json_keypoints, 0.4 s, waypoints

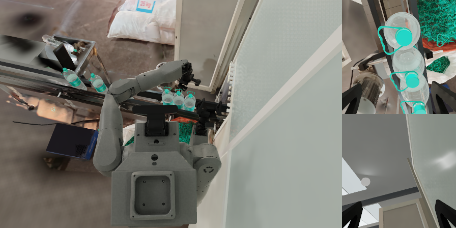R 291 -278 705, 30 -17 94, -6 -99 -16, 89. L 601 -187 431, 2 -11 -99, -87 50 -7, 84. Camera -189 -46 1488, 47 -2 -89, -2 -100 1
{"right": {"points": [255.7, -257.8, 592.0, 294.5, -224.3, 713.3, 288.0, -331.6, 696.3]}, "left": {"points": [598.6, -172.9, 550.5, 555.5, -160.7, 427.5, 645.8, -212.4, 435.1]}}

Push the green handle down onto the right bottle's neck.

{"right": {"points": [256.6, -257.4, 590.4, 296.0, -223.6, 711.5, 289.5, -330.9, 694.7]}, "left": {"points": [577.6, -101.8, 606.7, 523.5, -98.6, 486.3, 618.9, -153.0, 492.2]}}
